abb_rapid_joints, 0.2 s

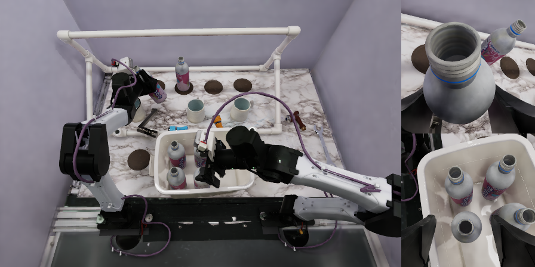R joints 64 63 56 -22 -13 -8, 122 21 238, 16 87 -47, 98 -19 -1, 73. L joints -3 104 63 30 8 -24, 531 239 179, 96 -20 -20, -10 -91 41, 64. Camera -112 25 855, 49 -1 -87, -2 -100 0
T_ROB_R: MoveAbsJ [63.7,63.3,56.5,-21.9,-12.7,-7.6], vmax, fine, tool0;
T_ROB_R: g_MoveTo 72.8;
T_ROB_L: MoveAbsJ [-3.4,103.7,62.8,29.8,8.3,-23.6], vmax, fine, tool0;
T_ROB_L: g_MoveTo 63.6;

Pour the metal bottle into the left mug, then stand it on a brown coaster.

T_ROB_R: g_MoveTo 73.6;
T_ROB_L: MoveAbsJ [-4.9,118.5,80.9,28.2,0.3,-6.5], vmax, fine, tool0;
T_ROB_L: g_MoveTo 56.3;
